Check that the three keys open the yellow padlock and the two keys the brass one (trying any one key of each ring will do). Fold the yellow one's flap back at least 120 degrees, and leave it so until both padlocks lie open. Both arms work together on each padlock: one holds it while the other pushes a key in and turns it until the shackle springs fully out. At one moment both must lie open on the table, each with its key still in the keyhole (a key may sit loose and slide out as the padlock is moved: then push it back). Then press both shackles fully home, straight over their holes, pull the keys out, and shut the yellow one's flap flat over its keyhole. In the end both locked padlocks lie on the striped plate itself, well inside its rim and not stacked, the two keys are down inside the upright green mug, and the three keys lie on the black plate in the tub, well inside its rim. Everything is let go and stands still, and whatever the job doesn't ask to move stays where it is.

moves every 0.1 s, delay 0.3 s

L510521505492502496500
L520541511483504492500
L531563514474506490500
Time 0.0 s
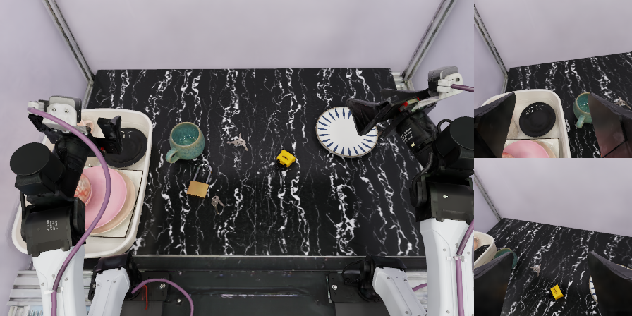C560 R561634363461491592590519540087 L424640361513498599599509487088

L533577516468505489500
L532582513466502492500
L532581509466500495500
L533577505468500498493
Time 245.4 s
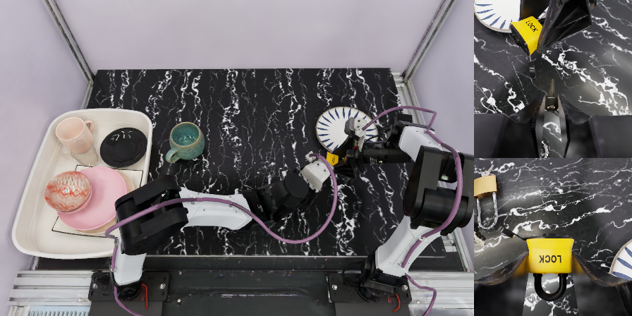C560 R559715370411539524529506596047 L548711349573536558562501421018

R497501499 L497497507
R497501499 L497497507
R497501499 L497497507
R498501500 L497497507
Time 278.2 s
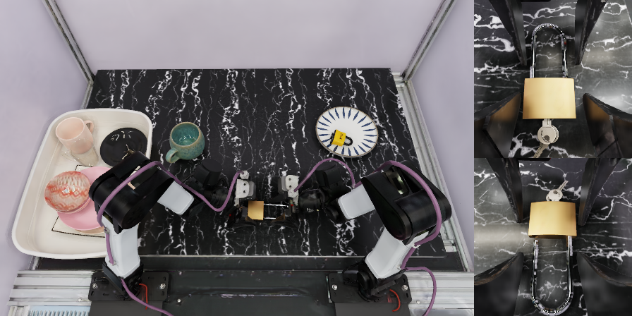C560 R517737343407537506506498600063 L509737344592538491490499400076

R503506500500502497500
R503506500500502497500
R503506500500502497460 L499500500500500501460
R503506500500502497460 L499500500500500501460
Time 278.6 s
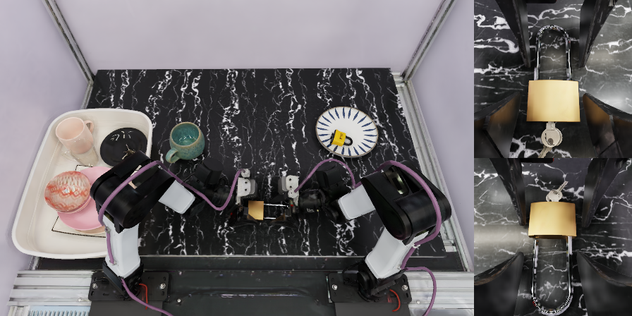C560 R517736343407537506506498600063 L510737344592538492492499400076

R503506502500502497460 L499500499500500501460
R503506500500501497460 L499500502501499501460
R503506500500501497460 L499501503501499501460
R503506500500501497460 L499501503501499501460
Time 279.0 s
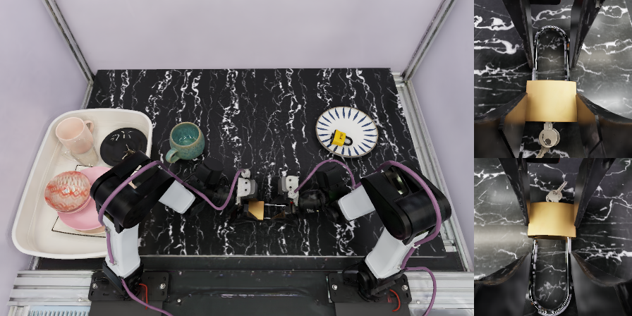C560 R517736343407537507507497600046 L510737344592538490490498400057

R503506500 L499500503
R503506500 L499501502
R503506500 L499501502
R503506500 L499500503
R503506500 L499500502
R503506500 L499501502
R503506500 L499501503
R503506500 L499500502
R503504500494501498490 L499500502
R502502500488501498490 L499500502
R502500500482501499490 L499501503
R501497500477500499490 L499501502
R501498497479500500490 L499500502
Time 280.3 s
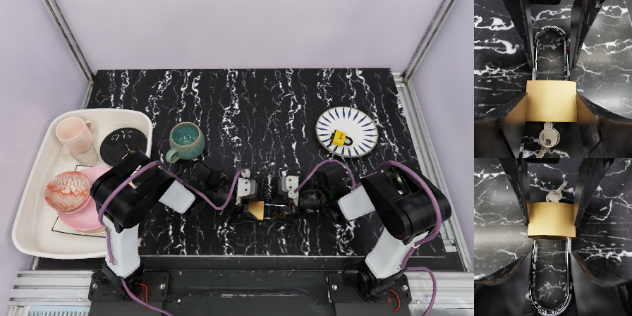C560 R517737343407537507507497600046 L510737344592538490491498400057

R501498497484500499490 L499500502
R501499496489501500490 L499501502
R501499497491501500490 L499501502
R501500498492501500490
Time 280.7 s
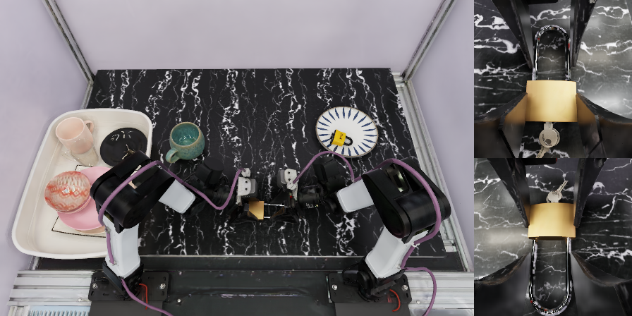C560 R517736344407538502506510599046 L510737344592538491491497400057

R501500497492501500490
R501499498493501500490
R501500498494501500490
R501500498494501500490
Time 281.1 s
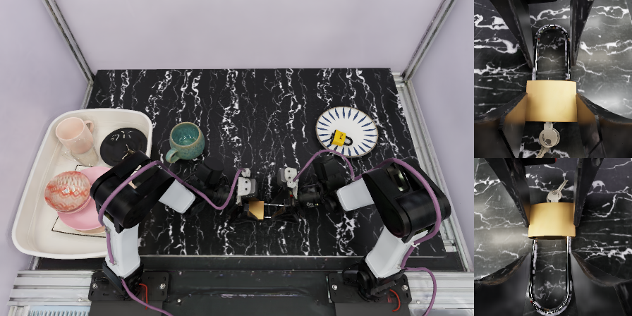C560 R517736344407538501506512599046 L510737344592539491491497400057

R498499498491500500490
R494498498489500500490
R489498498489500500490
R487498498491501500490
R488498498493500500490
R488499498495500500490
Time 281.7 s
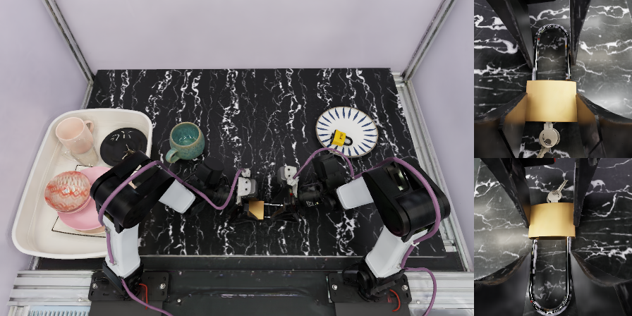C560 R517736344407538500507516599046 L510737344592539491491498400057

R486499498496499500490
R487499498497499500490
R488499497497498500490
R489499497498498500490
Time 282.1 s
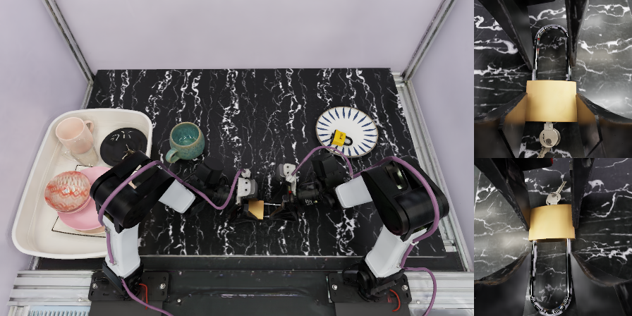C560 R516735344407538501509520598046 L510737344592539491490499400057

R490499497498498500490
R491499497498498500490
R491500497
R492500497500498500490
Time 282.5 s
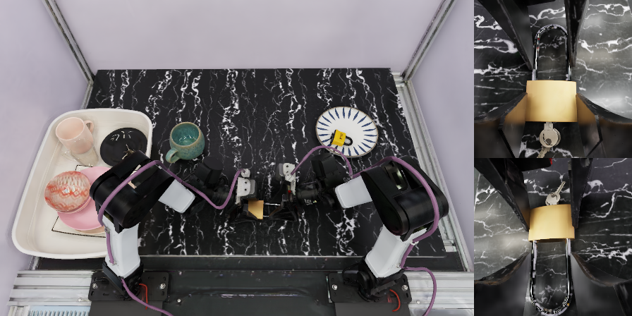C560 R516735345407538501509520597046 L510737344592539491490499400057

R492500497
R492500497502498500490
R492500496503498500490
R493500497504498500490
R493501497505498500490
R494501496505498499490
R494501496506498499490
R495501496506498499490
R495501497506498499490
R495501496506498499490
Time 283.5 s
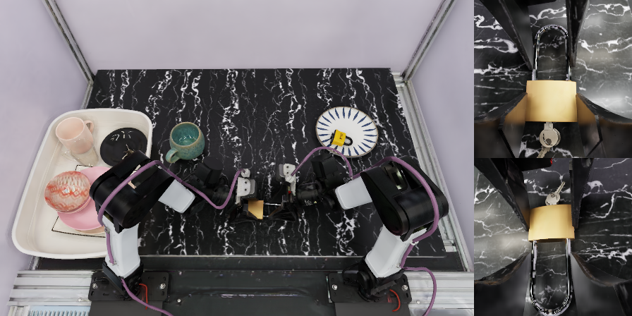C560 R516736344407537502509519598046 L510737344592539491490499400057

R495501497506498499490
R495501496507498499490
R495501496506498499490
R495501497507498499490
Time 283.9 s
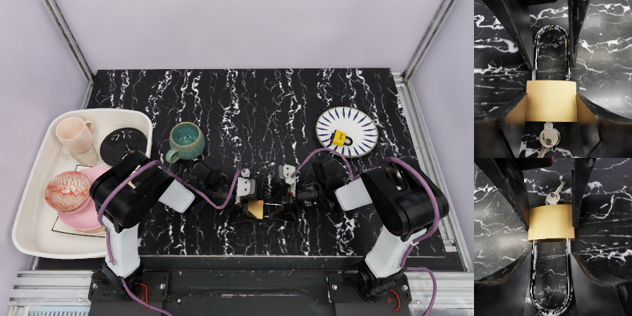C560 R516736344407538503509516598046 L509737344592539491491499400057

R495501497506498499490
R496501497506498499490
R497500497505498499490
R496500497505498499490
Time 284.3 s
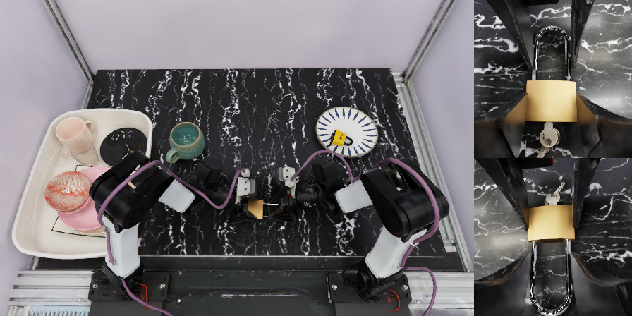C560 R515736344408538504509512599046 L509737345592539491491498400057

R495500497504498499490
R495500497504498499490
R500500500500500500490
hold
R501499500
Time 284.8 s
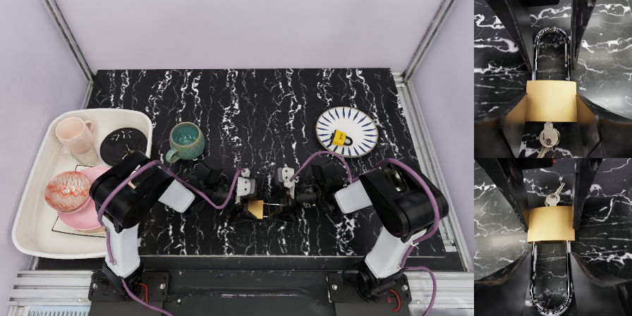C560 R515736344408538504509511599046 L509737345592539491491498400057

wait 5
R496499500
R490498500
R487498501
R482498501499500500490
R480497502
R479497502
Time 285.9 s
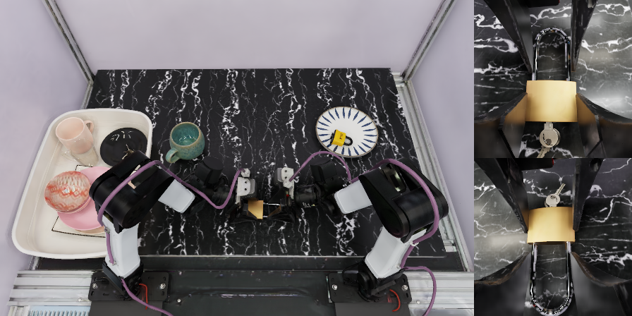C560 R515736345408538505509511599046 L509737345592539491491499400057

R479497502498499501490
R477496502 L502500499
R477496501498498501490 L503500498
R474496500498498501490 L503500498
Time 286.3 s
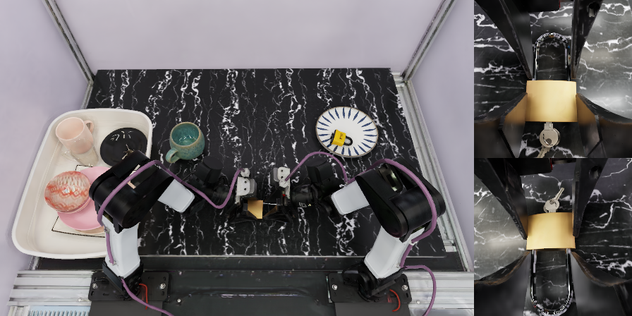C560 R513736345408539506511511599046 L509737345592539491491498400057

R473496501 L503500498
R474496500498498501490 L504500497
R474496501 L504500497
R477496500 L505500497
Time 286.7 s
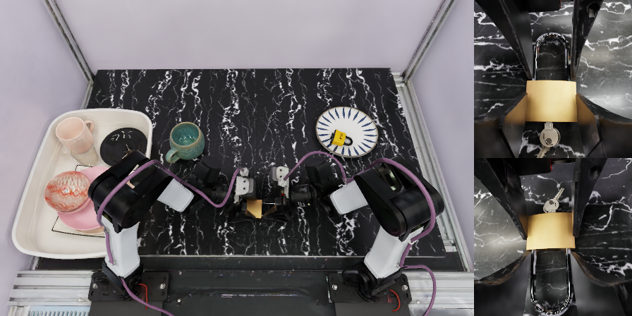C560 R512736345408539506511511599046 L509737345592539491491498400057

R475496500498498501490 L506500497
R474496498498497501490 L506500497
R474496500498498501490 L506500496
R500500500500500500490 L507500496
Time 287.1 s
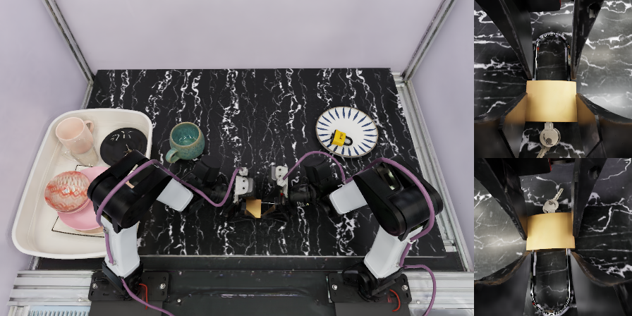C560 R511736346408539506511512599046 L508737345592539491491498400057

R500500500 L507500496
R501499500 L506500496
R502499500 L506500496
R502498500 L506500496
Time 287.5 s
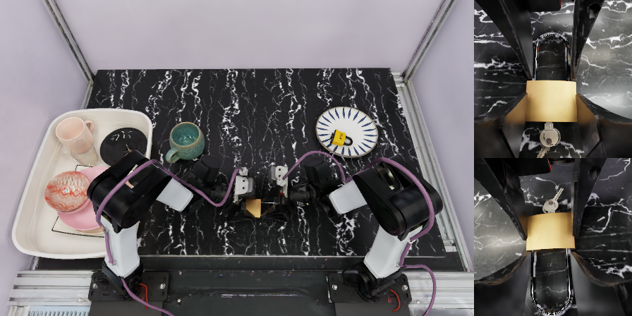C560 R511736346408539506511511599046 L508737346591539491491498400057

R503497500 L507500496
R502497499 L506500495
R501497499 L506500496
R501497498 L506500496
R501497499 L506500495
R501497499 L506500496
R501497499 L506500496
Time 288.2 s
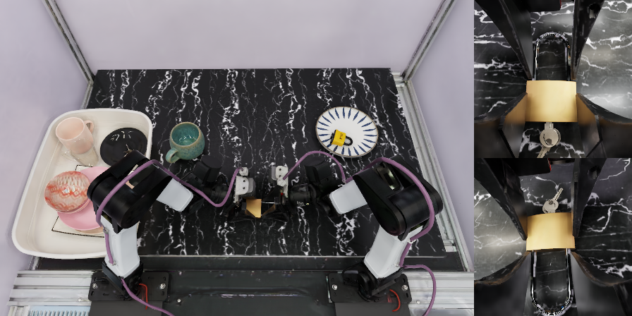C560 R511736346408539506511511599046 L508737346591540492492499400057

R501497499 L506500496
R501497499 L506500495
R501497499 L506500495
R502497499499501500514 L506500496500500499518
R504497499499501500510 L506500496500500499518
R503497499499500500510 L506499496500500499517
R503498499 L503499497
R503498498 L493491500
R503498498 L486482500
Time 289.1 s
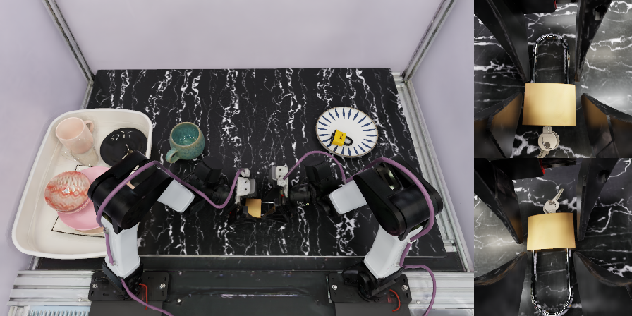C560 R511736346408538506511511599055 L509737345591540492492499400073

R503498498 L478474501
R503498499 L473466500
R503498498 L468461498500501496493
R503498498 L467466493498501495493
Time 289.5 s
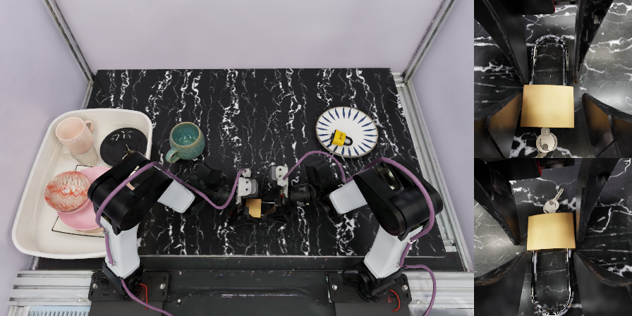C560 R511736346408538506511511599055 L509736345591541493493499400074

R503498498 L471476489496502495495
R503498498 L475480488496501493474
R503498498 L480483488496501492475
R503498498 L482483489497500491482
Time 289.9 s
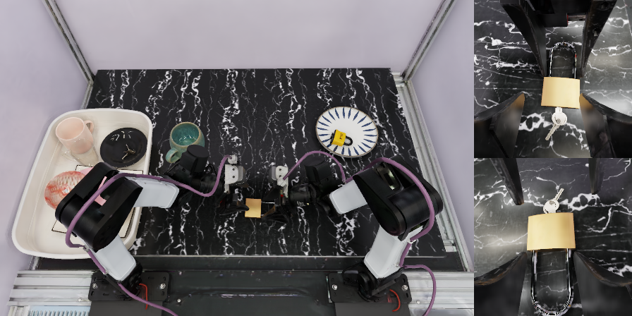C560 R511736346408538506511511599055 L502723349593537498498502400068

R502498499 L486480492499499490500
R502498499 L491482494501500491500
R500497499501500499518 L492483494501501491492
R498496499503500498518 L493484495501501492492
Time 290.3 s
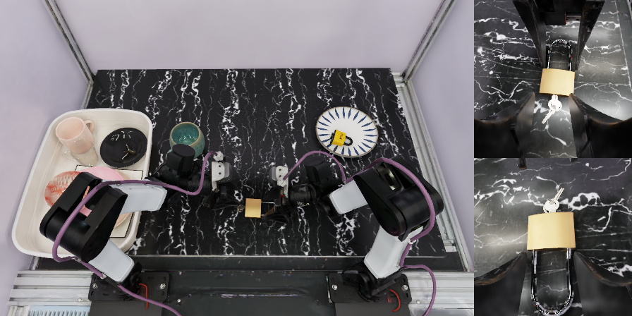C560 R512736346408539506511511599055 L496719349595532500501498400043

R496495500505500497514 L492484496501501492494
R495494502507499497500 L491484495502501493500
R493494502508499497500 L491483495502501493500
R492492502509498498500 L491485494502501493500
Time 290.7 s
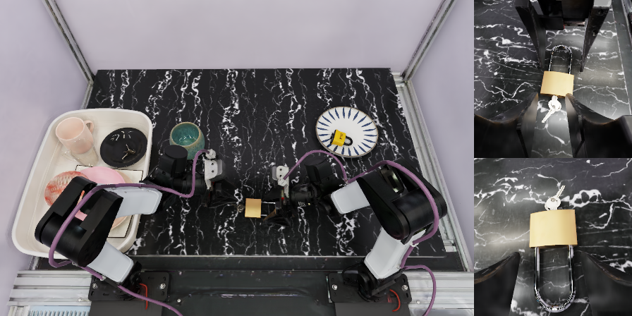C560 R513736345409541506512512599072 L495716349596527502503497400035

R492492502508498500500 L493488494502502494500
R492491502506497501500 L494492494502502496500
R492491502505497503500 L495493494502503497500
R492491502505497503500 L495495494502502497500
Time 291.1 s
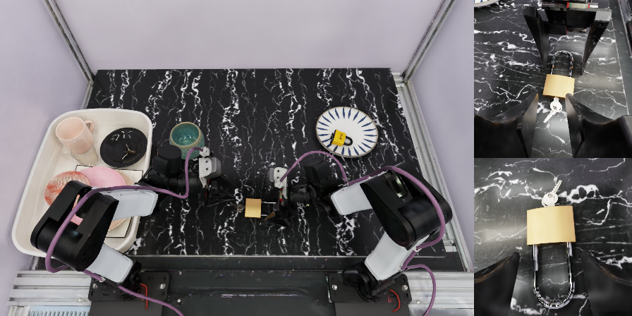C560 R513736345412546509514508599073 L493713349597523504505497400035

R491490503505497503500 L496495494502502497500
R491490503505497503500 L496495494502502498500
R492491503505497503500 L496495495501502498500
R493491503504498503500 L498496497
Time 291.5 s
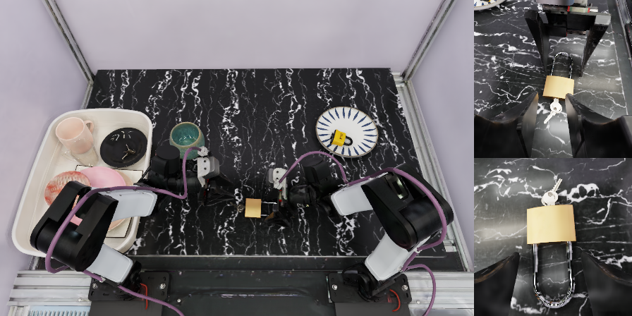C560 R513736345412547509514507599073 L493713349598521504505497400035

R494491505504498503500 L498500497
R495491505504499503500 L500503498
R495491506504499503500 L500502499
R495491505504499503500
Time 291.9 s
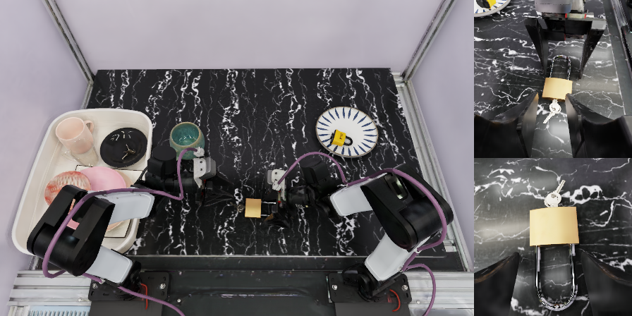C560 R512736344412547508513506599073 L492711348598519503503499400035

R496493504503499503500
R497495502
R498498500
hold
